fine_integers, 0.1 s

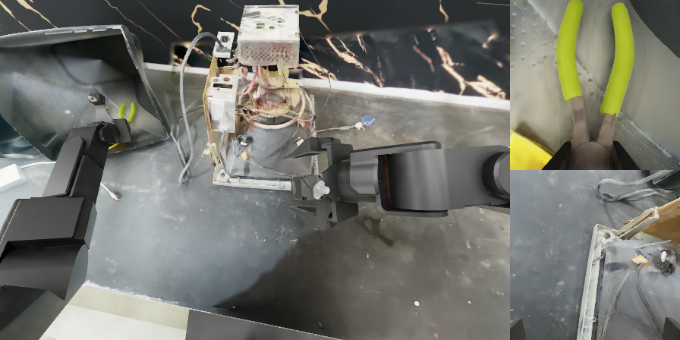R 375 -37 229, 31 66 -68, 88 8 47, 81. L 668 450 28, 74 13 -66, 18 -98 1, 24. Base. Camera 220 27 540, 50 0 -87, 0 -100 0
37478,-3744,22911,-16652,-21754,-11604,8096,66776,45011,2773,-27867,-2588,-12710,2367,0,0,0

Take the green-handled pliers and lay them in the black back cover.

37551,-3930,22889,-16714,-21755,-11585,8156,66894,45120,2816,-27813,-2581,-12701,0,0,0,6
